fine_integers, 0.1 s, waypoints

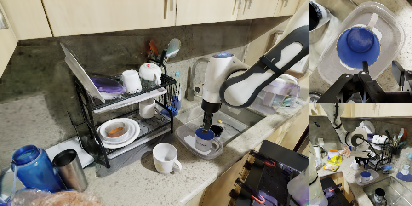R 415 17 312, 5 -5 -100, -40 91 -7, 43. Camera 219 598 791, 56 -65 -52, -76 -65 -1
41475,1739,31189,-6327,30357,-990,4286

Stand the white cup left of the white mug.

40171,1767,28157,-6409,30660,-979,4329
